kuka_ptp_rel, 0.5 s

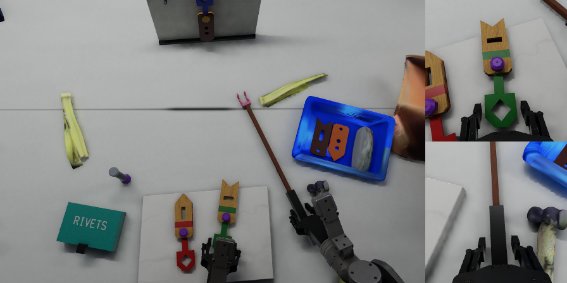R joints 37 56 -62 -95 73 32 -16, 520 -216 24, 62 26 -74, 39 -92 0, 39. L joints -13 9 47 -108 -64 49 70, 426 1 43, 66 -11 -74, -17 -99 0, 59. Camera 451 8 864, 30 3 -95, 2 -100 -2

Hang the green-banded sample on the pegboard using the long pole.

R: PTP_REL {A1 -0.02, A2 -0.39, A3 -0.22, A4 0.60, A5 -0.38, A6 -0.32, A7 0.29}
R: GRIP(40.3)
L: PTP_REL {A1 0.94, A2 -0.57, A3 -0.55, A4 0.16, A5 1.97, A6 0.54, A7 -1.20}
L: GRIP(59.0)
